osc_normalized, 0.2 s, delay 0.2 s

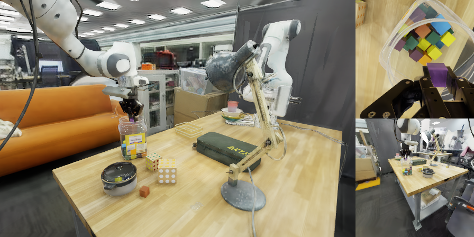R 753 110 182, 13 5 -99, -1 100 5, 25. Camera 143 -477 440, 84 46 -29, 49 -87 1

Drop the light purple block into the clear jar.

[0.001, -0.001, 0.004, -0.004, -0.008, 0.001, 0.13]
